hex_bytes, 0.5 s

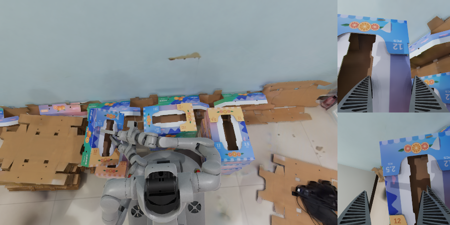R -407 1128 508, -88 37 30, 44 88 20, 119. L -412 1317 554, -63 30 72, 63 74 25, 95. Camera 1746, -1 86 50, 100 1 0

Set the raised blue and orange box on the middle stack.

75F83F9597E587072C00F8098078027FB7FD800431
